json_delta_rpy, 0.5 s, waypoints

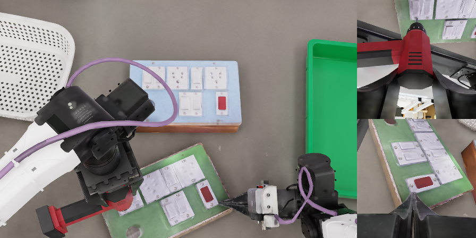R 198 -108 62, 3 98 -20, 96 3 29, 0. L 182 93 202, 1 -1 -100, 40 -91 2, 44. Camera -4 0 962, 39 -1 -92, 1 -100 2

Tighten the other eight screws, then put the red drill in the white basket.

{"right": {"position": {"x": -6.2, "y": -8.6, "z": -19.9}, "rotation": {"roll": -3.9, "pitch": 4.6, "yaw": -3.2}}, "left": {"position": {"x": -4.0, "y": 4.0, "z": 4.0}, "rotation": {"roll": -0.1, "pitch": -0.5, "yaw": -0.5}, "grip": 0.00}}
